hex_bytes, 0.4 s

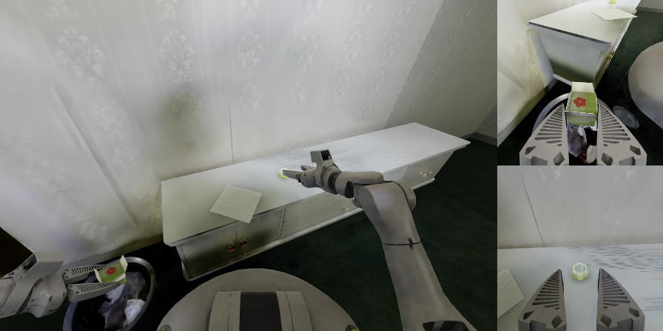R 193 471 610, -31 47 83, 94 0 35, 81. L -434 613 251, 41 75 51, 79 -1 -62, 69. Base. Camera 989, 0 59 81, 100 0 0

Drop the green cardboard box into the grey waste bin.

80080080080080080051E5918078798347737B970A800800800
